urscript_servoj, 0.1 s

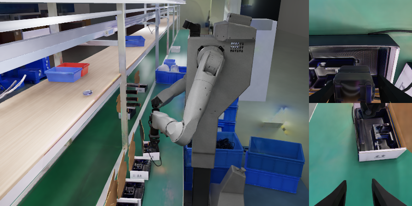R joints -10 -54 50 99 -9 -1 52, 356 -138 125, -13 72 -68, 99 16 -1, 34. L joints 21 38 -69 -106 -62 -13 77, 345 61 90, 5 -1 -100, -24 97 -2, 50. Camera 101 1728 1019, 13 -93 -34, -99 -14 0
servoj([-0.1730, -0.9497, 0.8785, 1.7341, -0.1498, -0.0149, 0.9151]) # right
rq_move(159) # right
servoj([0.3702, 0.6581, -1.2020, -1.8456, -1.0836, -0.2200, 1.3478]) # left
rq_move(113) # left

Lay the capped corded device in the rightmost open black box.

servoj([-0.1730, -0.9497, 0.8785, 1.7341, -0.1498, -0.0129, 0.9151]) # right
servoj([0.3731, 0.6480, -1.1912, -1.8262, -1.0616, -0.2120, 1.3657]) # left
rq_move(228) # left
